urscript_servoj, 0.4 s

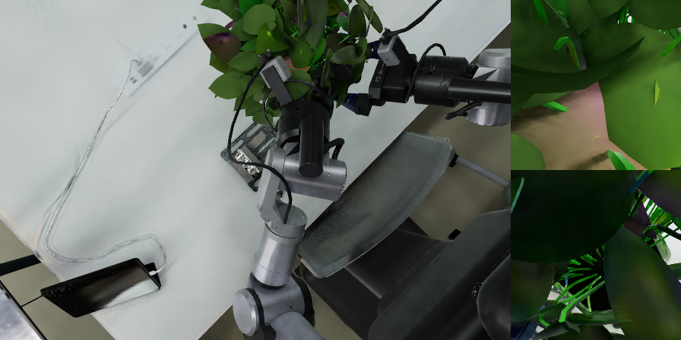R joints 2 -67 15 -136 -27 30 -42, 404 -190 214, 78 43 -44, 36 -90 -24, 103. L joints -47 13 -33 -102 30 63 38, 459 -153 245, 53 -67 -52, -33 -73 60, 103. Camera 353 103 1002, 4 -4 -100, -71 -71 0
servoj([0.0433, -1.1750, 0.2691, -2.3690, -0.4651, 0.5293, -0.7303]) # right
rq_move(0) # right
servoj([-0.8273, 0.2238, -0.5783, -1.7764, 0.5203, 1.1022, 0.6716]) # left
rq_move(0) # left

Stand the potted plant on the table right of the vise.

servoj([0.2404, -1.1845, 0.1374, -2.3252, -0.4871, 0.3669, -0.7761]) # right
servoj([-0.9483, 0.1596, -0.7126, -1.5762, 0.5756, 0.9217, 0.6702]) # left
